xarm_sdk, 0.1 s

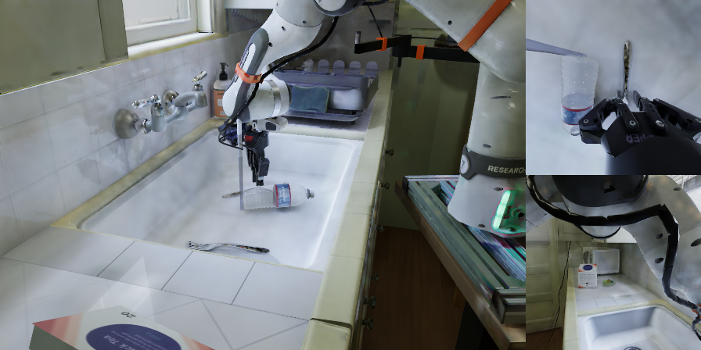R 456 -440 -134, -2 1 -100, 34 -94 -1, 33. Camera 454 791 409, -1 -92 -39, -100 1 0
arm.set_servo_cartesian([455.7, -440.2, -133.5, -179.3, 0.8, 19.8])
arm.set_gripper_position(316)

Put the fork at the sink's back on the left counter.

arm.set_servo_cartesian([460.6, -440.9, -145.3, -180.0, 0.4, 19.8])
arm.set_gripper_position(315)
